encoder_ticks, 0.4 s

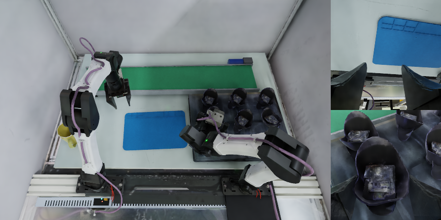R joints 58 84 34 -14 76 63, 264 -180 101, 88 -43 -21, -44 -90 0, 76. L joints -8 117 102 -78 4 -22, 340 231 121, -5 -8 -100, 25 -97 6, 56. Camera -173 9 950, 50 2 -86, 1 -100 -2
2706,3005,2432,1891,2916,2766,76,1955,3378,3212,1156,2094,1798,56

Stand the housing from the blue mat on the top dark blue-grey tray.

2698,3042,2416,1921,2896,2767,62,1955,3378,3212,1156,2094,1798,57
